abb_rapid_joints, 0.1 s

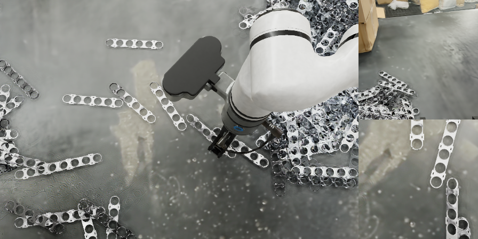R joints 68 93 -135 -88 -110 -85 219, 311 -69 32, 5 3 -100, 61 -79 1, 29. L joints -22 -102 60 92 132 73 -155, 521 320 158, 78 -21 -59, -27 -96 0, 62. Camera 131 54 675, 35 -8 -93, -22 -98 0
T_ROB_R: MoveAbsJ [67.9,93.1,-134.9,-88.0,-110.4,-84.6,218.7], vmax, fine, tool0;
T_ROB_R: g_MoveTo 29.0;
T_ROB_L: MoveAbsJ [-21.7,-102.3,59.7,92.1,132.2,73.3,-155.0], vmax, fine, tool0;
T_ROB_L: g_MoveTo 62.0;

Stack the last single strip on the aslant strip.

T_ROB_R: MoveAbsJ [73.0,97.2,-134.0,-76.1,-107.8,-85.8,215.9], vmax, fine, tool0;
T_ROB_R: g_MoveTo 28.6;
